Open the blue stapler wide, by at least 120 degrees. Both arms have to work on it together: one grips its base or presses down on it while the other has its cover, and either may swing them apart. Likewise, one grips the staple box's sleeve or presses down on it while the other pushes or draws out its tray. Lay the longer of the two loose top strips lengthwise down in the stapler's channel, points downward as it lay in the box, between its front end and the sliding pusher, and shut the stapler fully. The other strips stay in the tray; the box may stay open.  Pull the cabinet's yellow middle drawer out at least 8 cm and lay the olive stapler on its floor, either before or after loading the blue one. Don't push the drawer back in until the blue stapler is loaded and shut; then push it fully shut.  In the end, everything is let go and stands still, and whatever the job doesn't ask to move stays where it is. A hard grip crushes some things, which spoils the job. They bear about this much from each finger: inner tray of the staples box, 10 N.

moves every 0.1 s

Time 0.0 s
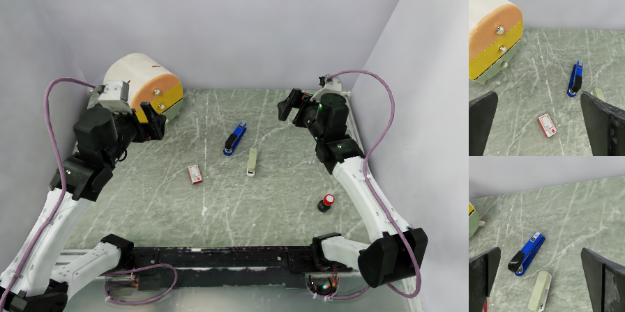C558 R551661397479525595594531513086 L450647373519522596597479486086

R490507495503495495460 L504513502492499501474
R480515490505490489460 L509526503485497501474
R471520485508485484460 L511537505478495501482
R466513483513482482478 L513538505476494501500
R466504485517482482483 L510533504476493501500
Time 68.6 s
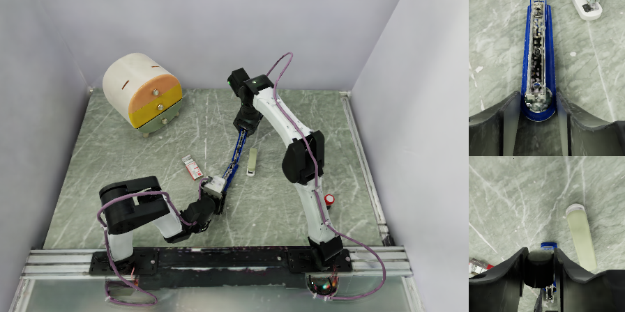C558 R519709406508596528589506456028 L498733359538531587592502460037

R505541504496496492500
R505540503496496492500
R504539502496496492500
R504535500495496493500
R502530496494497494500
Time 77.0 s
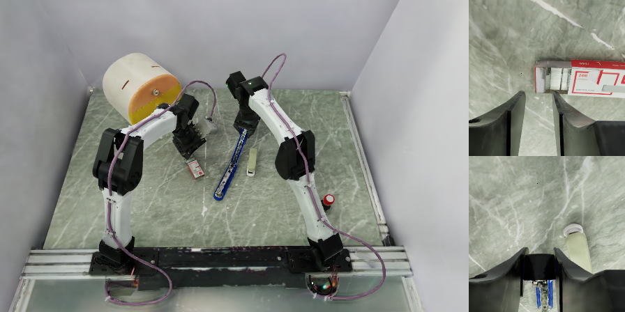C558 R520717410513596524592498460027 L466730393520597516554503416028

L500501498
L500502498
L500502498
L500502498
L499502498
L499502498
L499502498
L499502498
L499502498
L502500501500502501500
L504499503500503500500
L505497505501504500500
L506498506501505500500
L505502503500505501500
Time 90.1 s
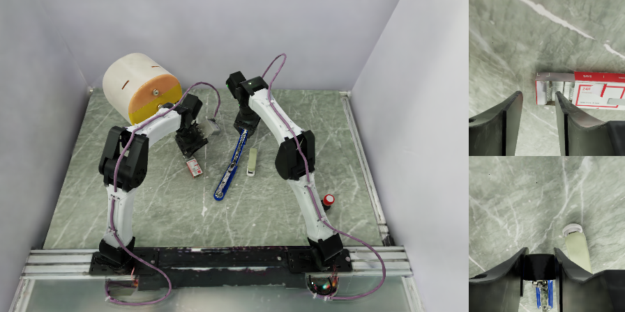C558 R520717410513596524592498460027 L466733396517597517549507413034

L499509498
L499505499
L499505499
L499505499
L499505499
L499505499
L498505499
L499504499
L499504499
L499504499
L498504499
L499504499499499501495
L499503500499499501495
L499502500500500501495
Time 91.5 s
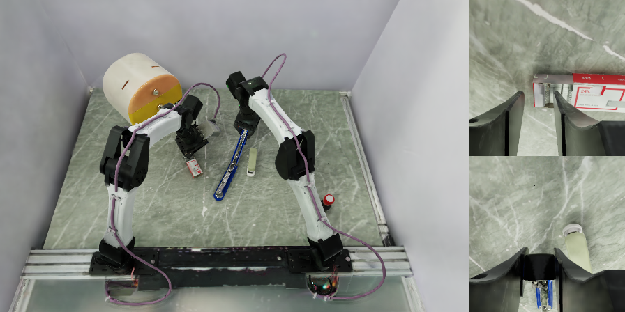C558 R520717410513596524592498460027 L466734395516597515550505413030

L498502502501500501495
L498501503501500501495
L497500504502500502495
L498500504502500502495
L498499505503500502500
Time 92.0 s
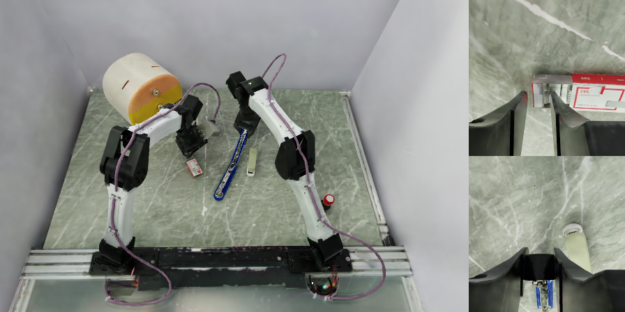C558 R520717410513596524592498460027 L467734395517597515550505413023

L497499505503500502500
L497498506503499502500
L496498507504499502500
L497497507504499502500
L496496508504499502500
L497496508505499502500
L496495509505499502495
L496495509505499502495
L496494510506499503500
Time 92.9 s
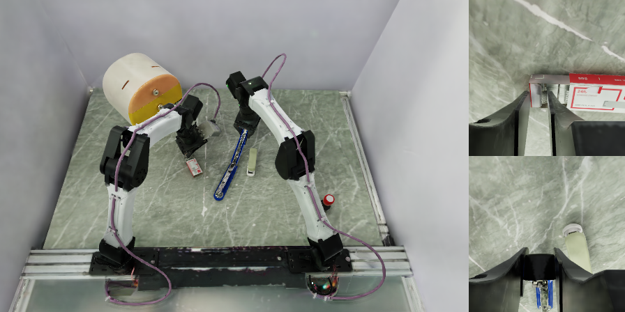C558 R520717410513596524592498460027 L467734395516597515550505413018

L496494510506499503500
L496494510506499502500
L496494509505499502500
L497494508505500502500
L497494507504500502500
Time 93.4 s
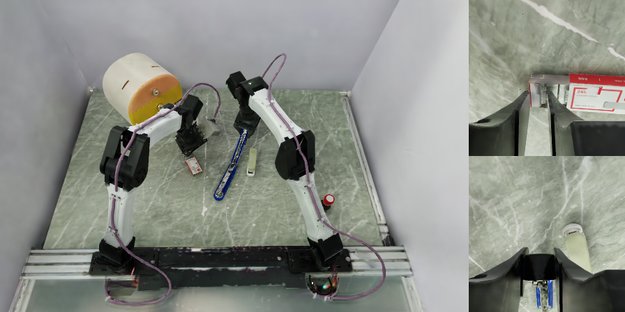C558 R520717410513596524592498460027 L466734397515597517550508414017

L498494506504500501500
L498494505503500501500
L499495503
L500495501
L500495499
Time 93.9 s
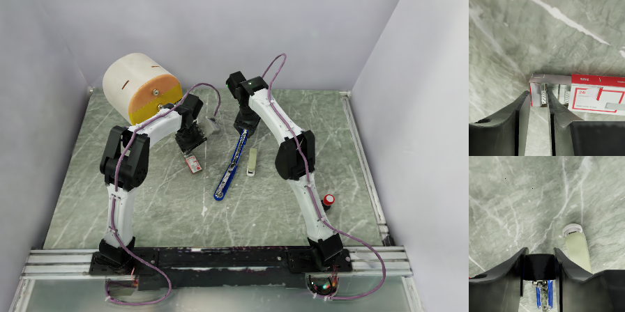C558 R520717410513596524592498460027 L465734399513597521550511414017

L501496498
L501496497
L501496497
L501496498
L500496498
L500496498
L500496498
L501496498
L501496499
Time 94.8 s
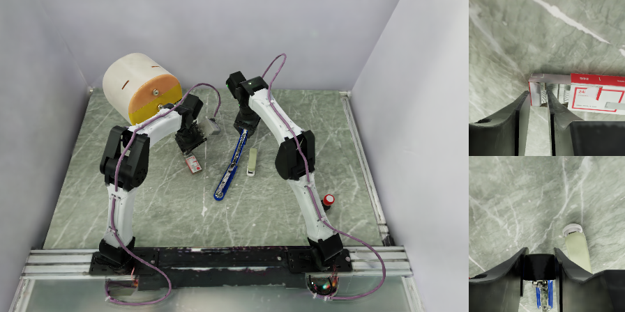C558 R520717410513596524592498460027 L465734398513597520550511414017

L501496499
L501496499
L501496500
L502497501
L502498502
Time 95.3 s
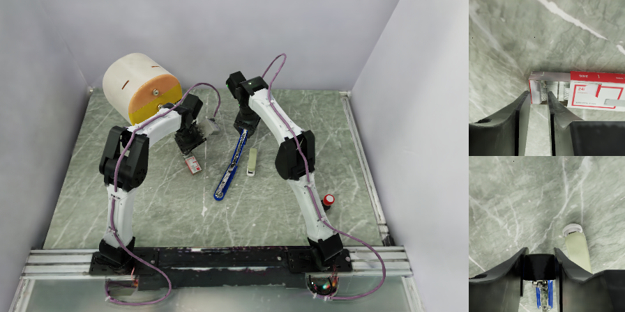C558 R520717410513596524592498460027 L465733398513597520550511414017

L502499502
L501500502
hold
L501500502
L500500503
L500499503
L500499503502500500500
L500498504
L500498504
L499498504
L499497504502499501500
L499497504
L499496505503499501500
L499497505503499501500
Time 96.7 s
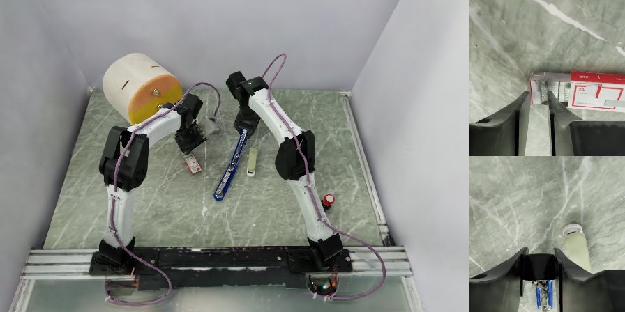C558 R520717410513596524592498460027 L465733398513597520550511414017

L499497505503500501500
L498497504
L498497503
L498497502
L498499501
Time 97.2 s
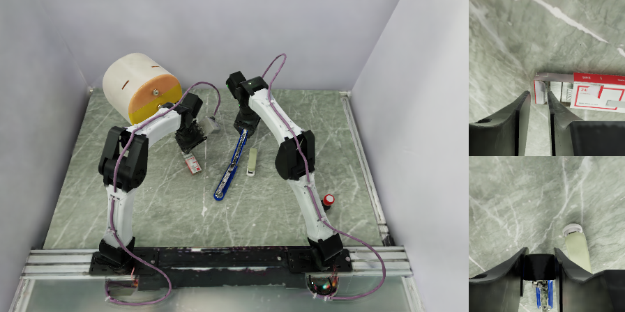C558 R520717410513596524592498460027 L465732399514597522550513414017

hold
L499502499
L499502498
L500502498
L500502498
L500502498
L500502498
L500502498
L499502498
L500497499500500499500
L500492500501500499500
L500489502498500496500
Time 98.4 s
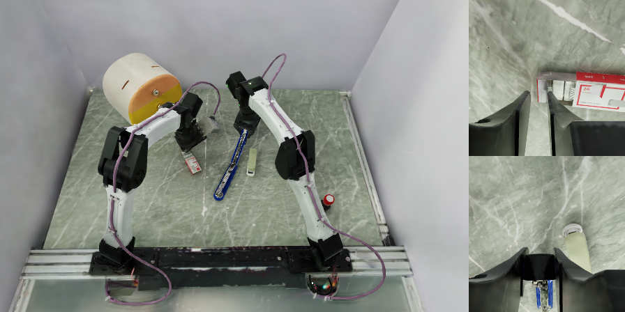C558 R520717410513596524592498460027 L465731399513596523550514415017

L500487503495501494500
L499488503492501492500
L501488505490502490500
L502496502486503490500
L504505497483504490500
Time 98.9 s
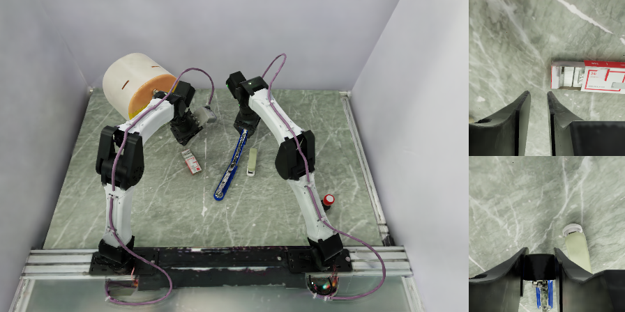C558 R520717410513596524592498460027 L464724403521596520551507414017

L504512493484504493500
L504512489487503495500
L505512490490502497500
L506512493492502497500
L506513497493501497500
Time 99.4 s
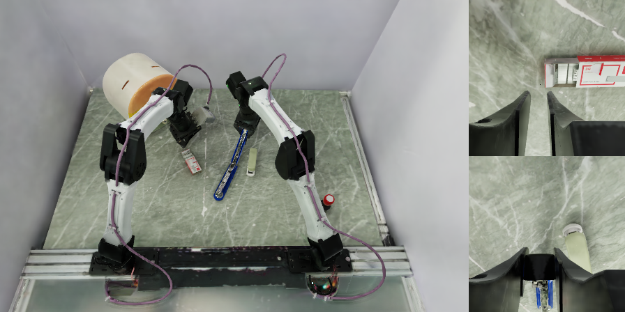C558 R520717410513596524592498460027 L463726401524597510550497413017

L505515497494501497500
L505516498494501498500
L504515498494501498500
L504516497494501498500
L504515498494501498500
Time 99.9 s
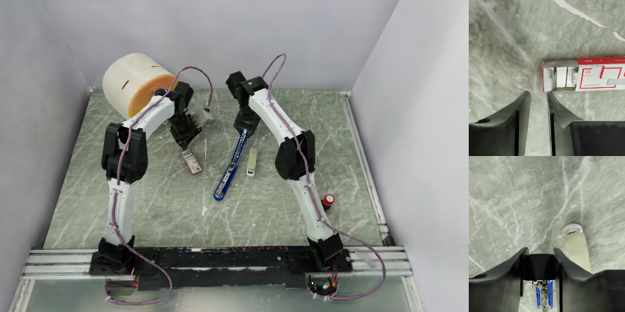C558 R520717410513596524592498460027 L463728400523597508549495413017

L504512498495501498500
L505510498495500498500
L505509499495500497500
L505509499496500497500
L505509499496500497500
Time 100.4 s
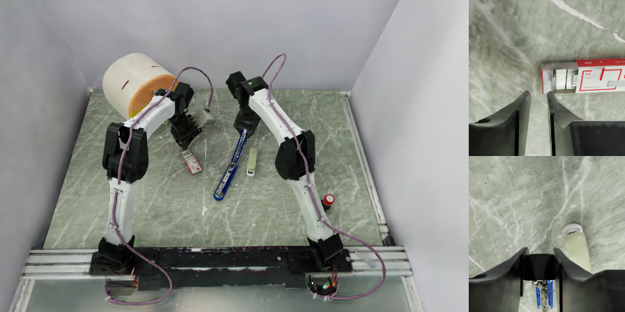C558 R520717410513596524592498460027 L464729400524597506549494413017

L503508498496500498500
L502504499497500498500
hold
hold
hold
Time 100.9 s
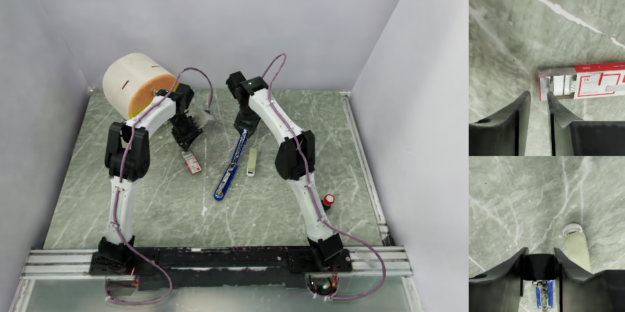C558 R520717410513596524592498460027 L464731400526596503549490414017

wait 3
L500501500
L500503500
L500505499499500501500
L500506499
L499508499
L499509498
L499509498498500501500
L499510498
L499511498
L499510498
L500507499
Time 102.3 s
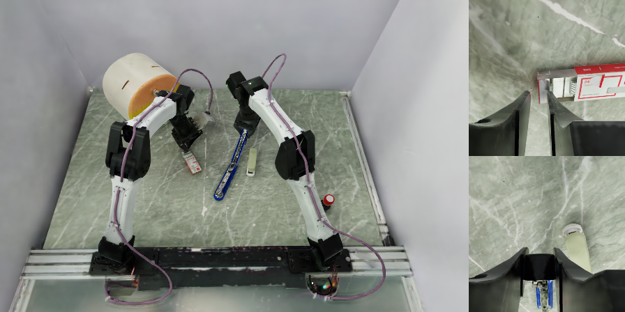C558 R520717410513596524592498460027 L464732400526597502549488414017

L500507499
L499507499
L500507499
L500506499
L499506499
L499504498
L499504498
L499504498
L499503498
L499503498
L499503498
L499503498
L499503498
L499503498
L499503498
L499503498
L499503498
L499503498
L499503498
L499503498
L499503498
L499503498499500501495
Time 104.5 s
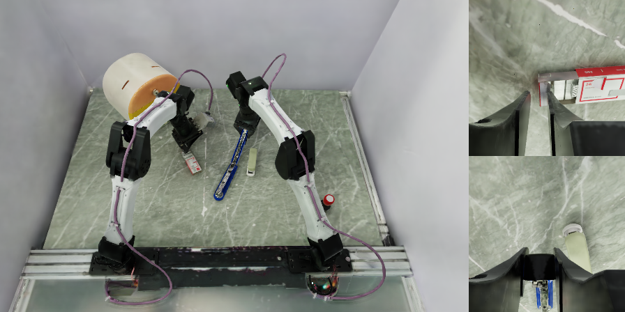C558 R520717410513596524592498460027 L464733400526597502549488414017

L499503498499500501495
L499503498
L498503500
L498503500
L498503500
L498503500
L498503500
L498503500
L498503500
L498503500
L498503500
L498503500
L498503500
L498503500
L498503500
L498503500500500502495
L498503500500500502495
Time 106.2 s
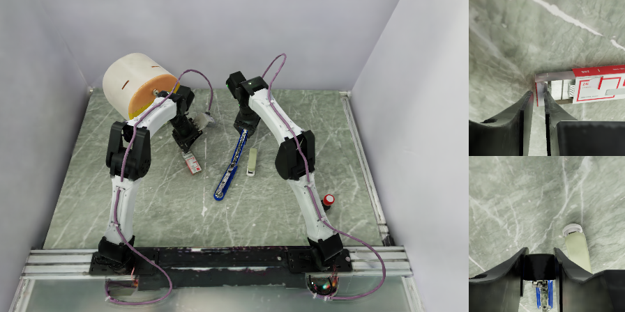C558 R521717410513596524592498460027 L465733399527596500549487414010

L498503501
L497503502
L497503502
L497503502
L497503502
L497503502
L497503502
L497503502
L497503502
L497503502
L496503502
L496503502
L497503502
L497503502
L497503502
L497503502
L497503502
L497503502
L497503502
L496503502
L496503502
L496503502
L497503502
L497503502
L497503502
L497503502
L497503502
L497503502
L497503502
L496503502
L496503502
L497503502
L497503502
L497503502
L497501503
L497499503502500502500
L497497504502500502500
L497495504503500502500
L498493504503500502500
L498491505504500502500
L498491505504500502500
L498492505504500502500
L497492505504500502500
L497492505504500502500
L497492505504500502500
L498492505504500502500
L498492505504500502500
L498492505503500501500
L497492505503500501500
L498492504
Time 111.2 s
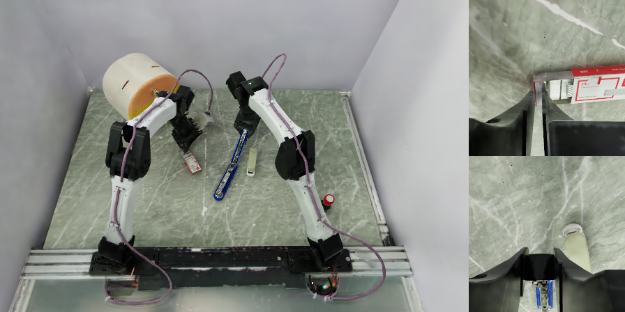C558 R521717410513596524592498460027 L464733399526597502549488414007

L500493502
L501493501
L502494500
L502495499500500499505
L503495499500500498505
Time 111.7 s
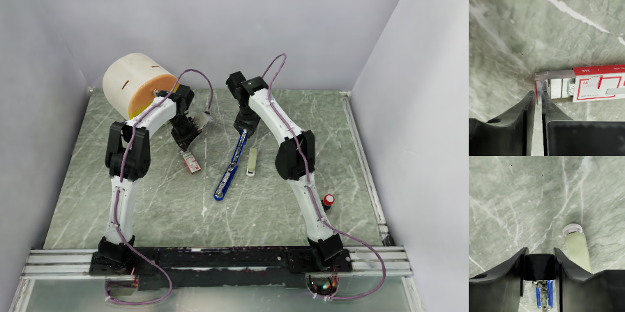C558 R521717410513596524592498460027 L464732400524597503549491413009

L502495499
L502497499
L502498498
L503500498
L502500498
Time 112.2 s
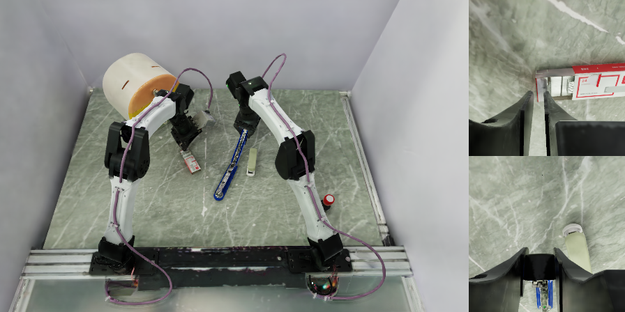C558 R521717410513596524592498460027 L464731400525597504549491413011

L502500498
L502500498
hold
hold
hold
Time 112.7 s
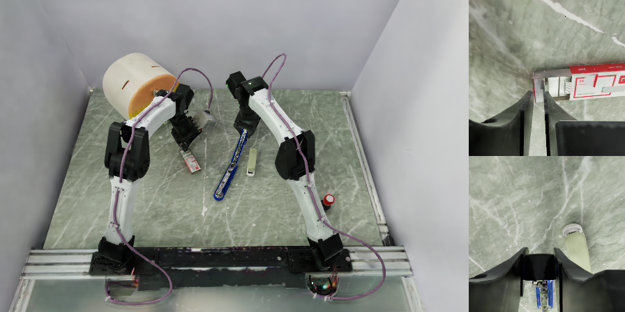C558 R521717410513596524592498460027 L464731400526597503549490413011

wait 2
L498501503501500502500
L496501506502499503500
L494501508503499504500
L495501507503499504500
L496501506503500503500
L496501506503500503500
L496501506502499503500
L496501506502499503500
L496501506503499503500
L496501506503500503500
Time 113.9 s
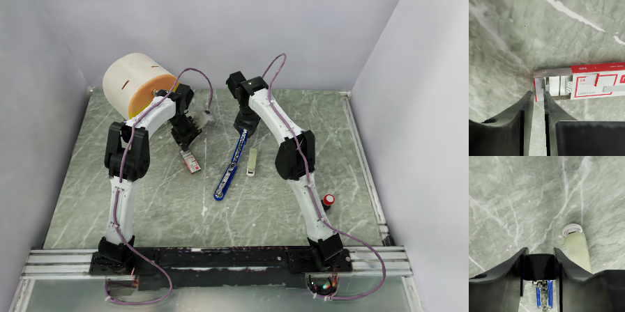C558 R521717410513596524592498460027 L464731400525597504549491413011

L497501506502500502500
L497501505
L499500504
L500501502
L501502501
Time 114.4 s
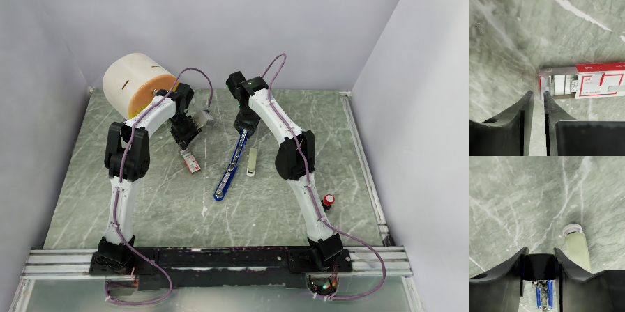C558 R521717410513596524592498460027 L463731401523597505550493413011

L500502501
L500502500
L500503500
L501503499
L501503499
L500503499
L500503499
L500503499
L500504499
L500505499
L500506498
L500508498498500501500
L499509497
